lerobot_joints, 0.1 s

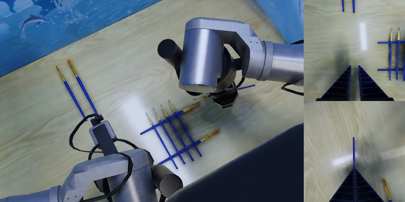R joints -43 -42 48 -99 -43 109 68, 307 -270 55, -10 -42 -90, -97 25 -1, 4. L joints -62 34 -81 -123 36 93 -14, 269 41 76, 34 -1 -94, 0 -100 1, 18. Camera 149 30 874, 26 -14 -95, -48 -88 0
{"right_j1.pos": -43.4, "right_j2.pos": -42.4, "right_j3.pos": 47.9, "right_j4.pos": -99.2, "right_j5.pos": -42.7, "right_j6.pos": 109.1, "right_j7.pos": 67.7, "right_grip.pos": 4, "left_j1.pos": -62.3, "left_j2.pos": 33.9, "left_j3.pos": -81.2, "left_j4.pos": -123.1, "left_j5.pos": 36.4, "left_j6.pos": 93.0, "left_j7.pos": -14.4, "left_grip.pos": 17}

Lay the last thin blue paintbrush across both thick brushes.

{"right_j1.pos": -47.2, "right_j2.pos": -40.9, "right_j3.pos": 49.7, "right_j4.pos": -94.5, "right_j5.pos": -48.2, "right_j6.pos": 109.3, "right_j7.pos": 77.2, "right_grip.pos": 0, "left_j1.pos": -62.3, "left_j2.pos": 33.9, "left_j3.pos": -81.2, "left_j4.pos": -123.1, "left_j5.pos": 36.4, "left_j6.pos": 93.0, "left_j7.pos": -14.4, "left_grip.pos": 17}
